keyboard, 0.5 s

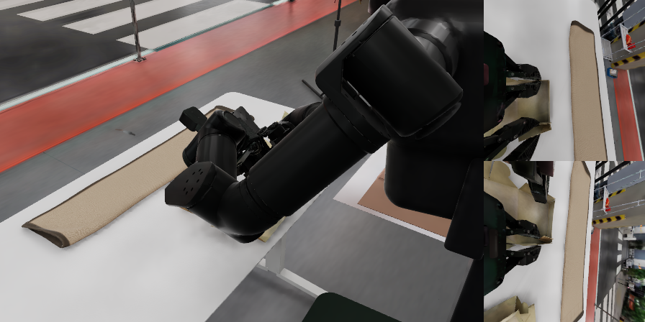R -60 711 1023, -63 68 39, 50 -3 86, 20. L -134 698 918, -49 85 17, 54 15 83, 2. Camera 737, 0 54 84, 100 0 0

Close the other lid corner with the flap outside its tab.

R> d2 w4 i4 q1 l2 x20 L> d1 w1 x2
